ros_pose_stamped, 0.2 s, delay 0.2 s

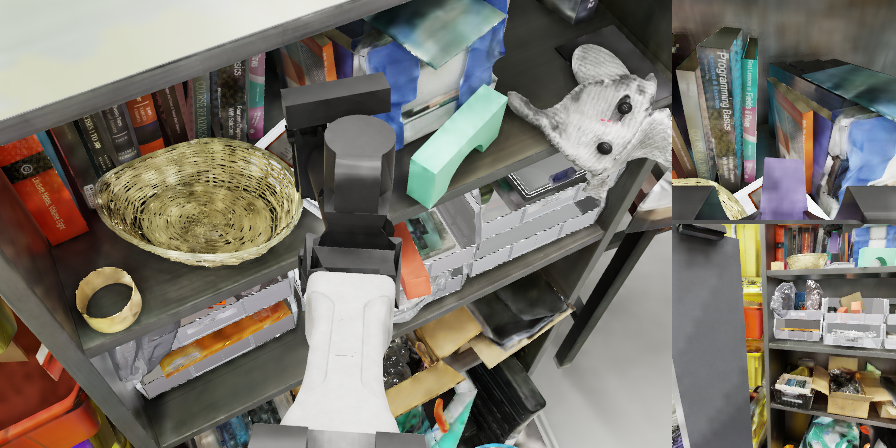R 632 73 514, 92 32 -23, 33 -94 0, 27. Camera 146 0 1134, 53 6 -85, 11 -99 0
pose: {position: {x: 0.6321, y: 0.0731, z: 0.5136}, orientation: {x: -0.772, y: -0.132, z: -0.612, w: 0.105}}
gripper: {position: 0.0273}

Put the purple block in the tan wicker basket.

pose: {position: {x: 0.6066, y: 0.1385, z: 0.5358}, orientation: {x: -0.749, y: -0.167, z: -0.624, w: 0.144}}
gripper: {position: 0.0000}
